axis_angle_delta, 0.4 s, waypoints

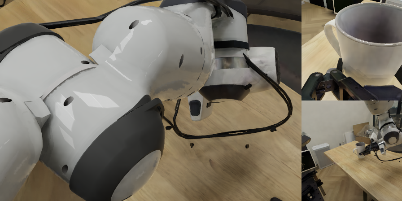R 577 213 74, -45 78 -44, 87 50 0, 75. Camera 196 -247 894, 40 39 -83, 69 -72 0

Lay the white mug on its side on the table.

position: 0.1 0.0 0.0; rotation: -0.55 0.77 -0.32 0.6; gripper: 3.5
